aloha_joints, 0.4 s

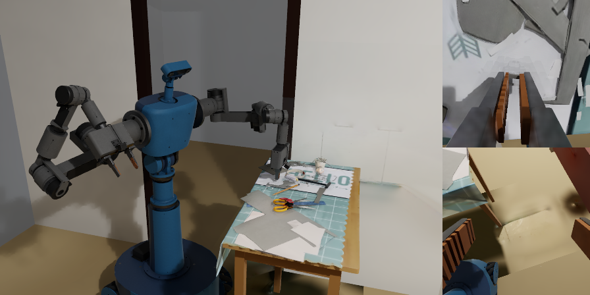R joints -104 7 115 -82 112 21, 351 -498 279, 66 1 -75, -2 -100 -3, 68. L joints -19 81 -52 -97 97 -55, 512 238 28, -5 -1 -100, 19 -98 0, 7. Base. Camera 1312 -1276 790, -56 75 -34, 80 60 0
[-0.324, 1.418, -0.909, -1.702, 1.692, -0.957, 0.10, -1.817, 0.122, 2.003, -1.429, 1.948, 0.374, 1.00, 0.000, 0.000, 0.000]

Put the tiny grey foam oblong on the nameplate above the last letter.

[-0.328, 1.391, -0.953, -1.706, 1.694, -0.961, 0.06, -1.817, 0.122, 2.003, -1.429, 1.948, 0.374, 1.00, 0.000, 0.000, 0.000]
